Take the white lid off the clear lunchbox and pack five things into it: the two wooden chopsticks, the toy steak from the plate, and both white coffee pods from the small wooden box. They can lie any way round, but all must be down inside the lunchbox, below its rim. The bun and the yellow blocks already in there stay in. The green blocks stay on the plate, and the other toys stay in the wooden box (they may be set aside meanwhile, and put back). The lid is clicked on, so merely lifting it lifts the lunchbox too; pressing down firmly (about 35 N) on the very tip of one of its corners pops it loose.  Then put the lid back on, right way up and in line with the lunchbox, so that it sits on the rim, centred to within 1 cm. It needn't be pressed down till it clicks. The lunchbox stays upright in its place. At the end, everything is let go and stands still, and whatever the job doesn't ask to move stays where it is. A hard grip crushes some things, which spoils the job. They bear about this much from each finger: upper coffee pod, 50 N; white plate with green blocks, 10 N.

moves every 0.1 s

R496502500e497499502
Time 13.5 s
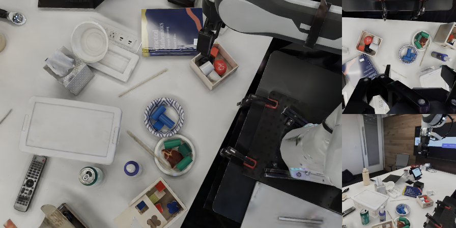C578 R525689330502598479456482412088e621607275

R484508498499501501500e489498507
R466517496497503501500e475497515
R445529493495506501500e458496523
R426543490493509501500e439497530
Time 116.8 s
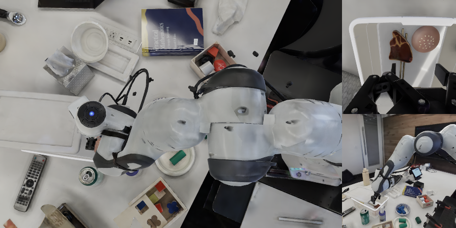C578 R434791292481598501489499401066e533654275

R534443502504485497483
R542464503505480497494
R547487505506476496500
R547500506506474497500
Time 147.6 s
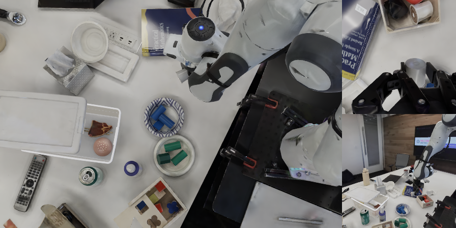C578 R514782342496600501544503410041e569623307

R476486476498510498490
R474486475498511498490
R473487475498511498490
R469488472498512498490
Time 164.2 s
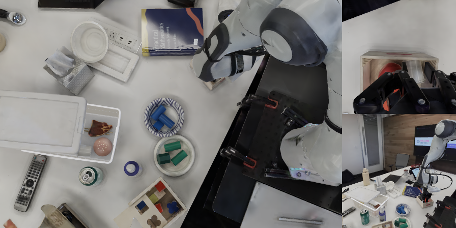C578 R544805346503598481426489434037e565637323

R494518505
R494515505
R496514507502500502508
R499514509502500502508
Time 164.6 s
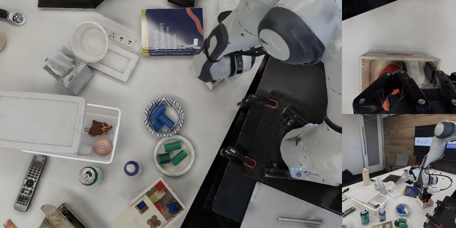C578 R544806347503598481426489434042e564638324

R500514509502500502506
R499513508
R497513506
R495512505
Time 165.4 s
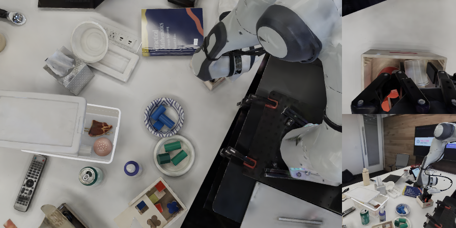C578 R544809348501598482426489434044e564640326

R499506502
R500502502
R500499502
R500497501
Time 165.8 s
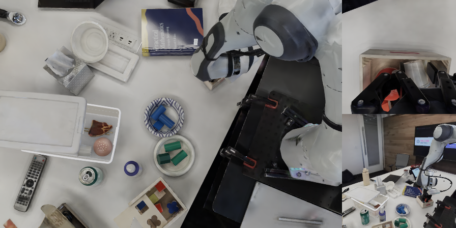C578 R544811349501599483426489434044e563642327

R500496500
R500497500
R500497499
R500497499
R500497499
R500497499
R500497499
R500497499
R500497499
R501497499
R501498499
R501498499
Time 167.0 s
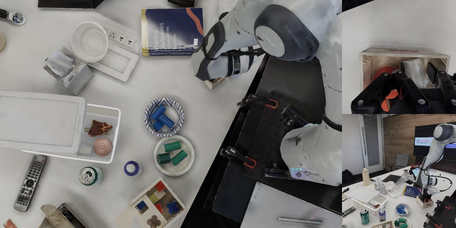C578 R544810349501599483426489434044e564641326

R502499498
R502500498
R502501498
R501501498
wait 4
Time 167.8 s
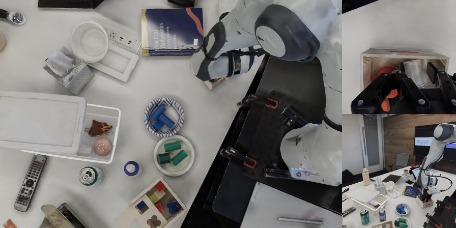C578 R544810349501599483426489434044e564641326

R500501500499500499460
R500501500499500499460
R500501500499500499460
R500501500500500499460
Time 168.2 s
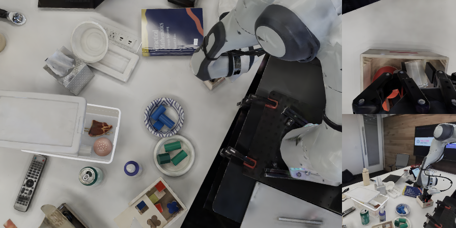C578 R544809349501598483426489434040e564641326

R500501501500500500460
R500501501500500500460
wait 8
R501491501
R502481501
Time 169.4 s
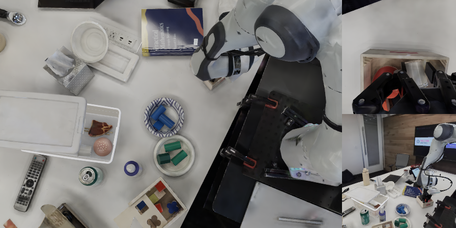C578 R544809349501598483426489434039e564640326

R504471501
R504463500
R505458498500499500462
R506456495500499499464
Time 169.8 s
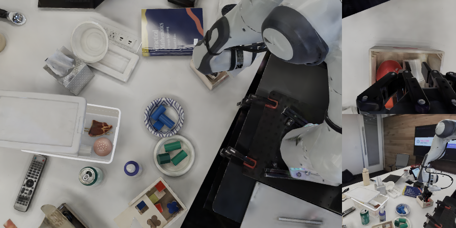C578 R545802351500598482425488435021e566635322

R506453493500499499474
R506451492501499499483
R500500500500500500493
R500500500
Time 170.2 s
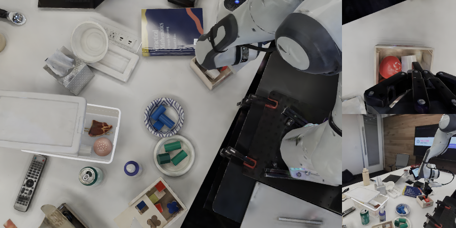C578 R545793351501598482425489435000e569628316

R501509499
R500507500
R498503502
R498502502
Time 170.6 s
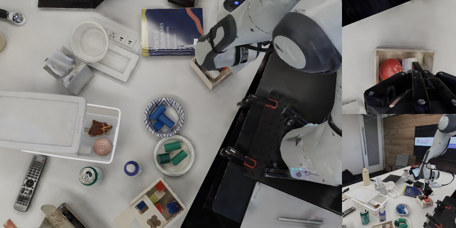C578 R546795351502598481425489435000e568629317

R498502502
R498502502
R498502502
R498504500501497501540
R498507498501495501540
R498507497501494500539
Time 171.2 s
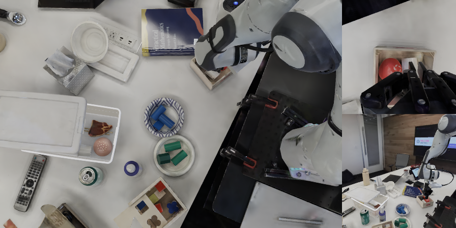C578 R545796351502598481426488433017e568630317

R498508497502493500530
R498509497502492500520
R498507498502493500510
R498505499502494500500
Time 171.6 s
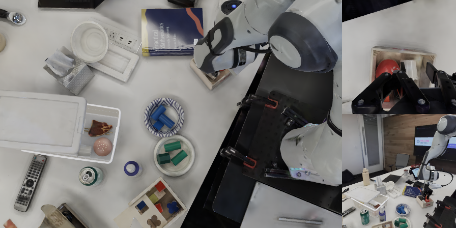C578 R545798349502598481429488430042e567631318

R499503501502496500500
R499501502503497500500
R499501502503497500500
R499500501502497500500
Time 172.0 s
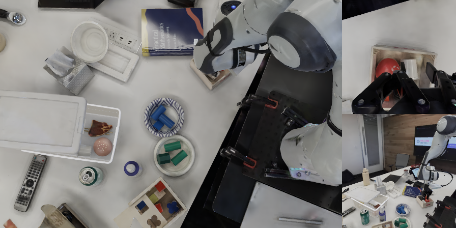C578 R545798350502598482430488429042e566631318

hold
hold
hold
R502500499
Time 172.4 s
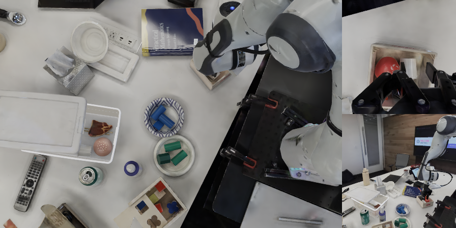C578 R544798350503598483432489428042e566632318

R502500499
R502500499
R502499499
hold
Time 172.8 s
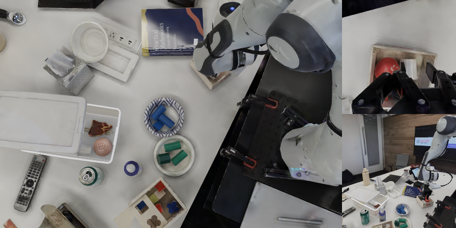C578 R545798350503598483432489427042e566632318

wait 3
R501508501
R501516501
R501518500
R500522500
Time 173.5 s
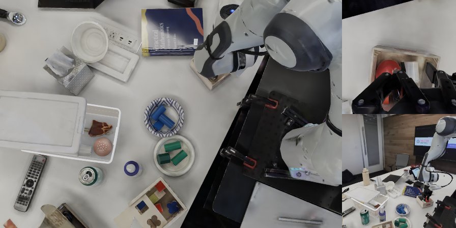C578 R546801349504599483432490427042e565633319

R498522501
R496519503
R494518504
R493516505
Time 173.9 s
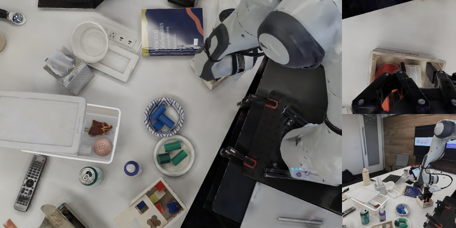C578 R547805349505599483432491427042e564637322

R493516505
R492515505
R492515505
R491514505
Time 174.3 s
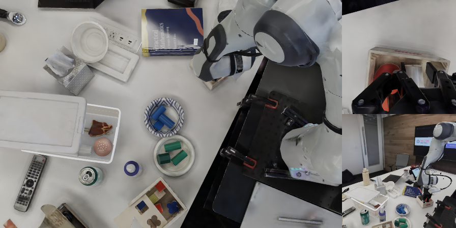C578 R546808349505599483432491427042e562639323

R492512504
R493509504
R494507503
R495505503
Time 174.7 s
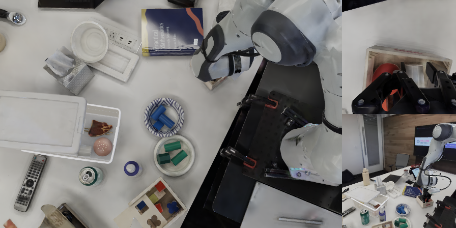C578 R545809350505598483432491427042e562641324

R495505503
R495505503
R496505503
R497504502
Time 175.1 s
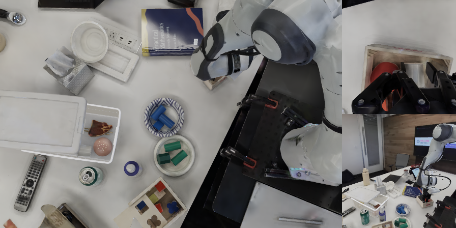C578 R544810350503598483432490427042e562641325

R498503501
hold
hold
hold
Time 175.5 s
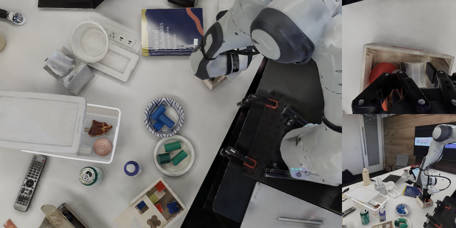C578 R544810350503598483432489428042e562642326

hold
hold
R501499500500499500460
R501499500500499500460
R501499500500500500460
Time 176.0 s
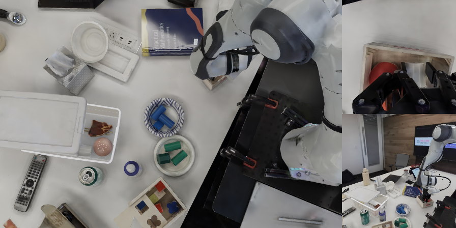C578 R544810350503598483432489427040e562642326

R501499500500500500460
R501499500500500500460
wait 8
R501489499
R501479499
R501470499
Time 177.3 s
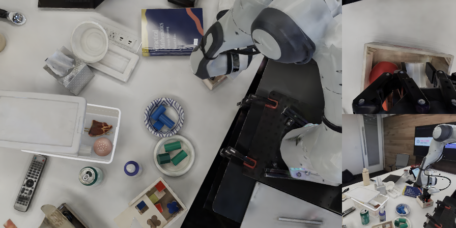C578 R544809351502599483432489427040e563641325

R502462498
R502457495
R502455492
R502453490
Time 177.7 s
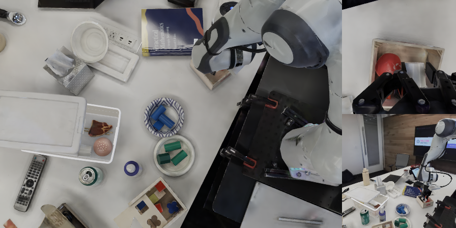C578 R543800353501599484432489427040e566634320

R502451489
R491456482499498498490
R479461475500496499490
R472468471500495499490
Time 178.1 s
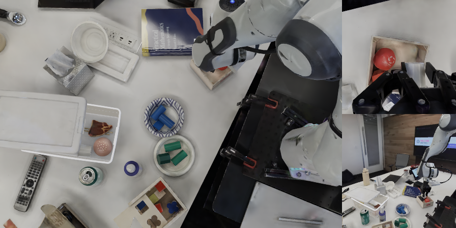C578 R540789351500599485434489425040e568626312

R467476467501495499490
R465482467501494499490
R464486468501494499490
R473489474500495499490
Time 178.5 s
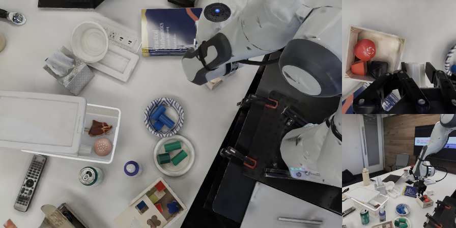C578 R529785343500599486440489421040e567623306

R471489475500495499490
R468489476501495499490
R461488474501494500490
R466490478501496500490
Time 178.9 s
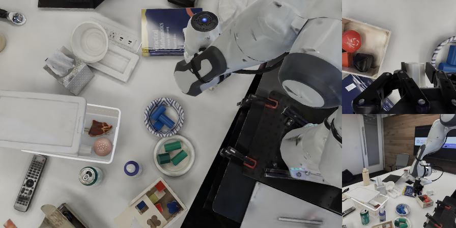C578 R520783337500599488445490417040e565623302

R465490476501495500490
R464490477501495499490
R460490475502494499490
R467491478501496499490
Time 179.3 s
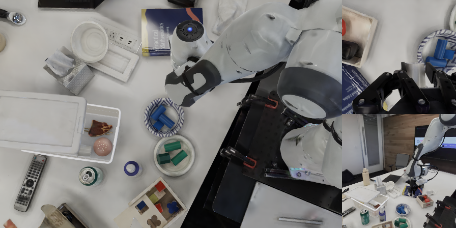C578 R509781331499599490450490414040e563623298

R466492476501495499490
R465493476501495498490
R461493474501494498490
R467495478501496498490
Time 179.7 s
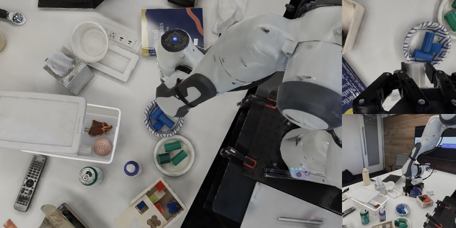C578 R499778325497600491455491411040e561623294

R466496478501495498490
R465498478501495498490
R461498476502494498490
R468500480502495497490
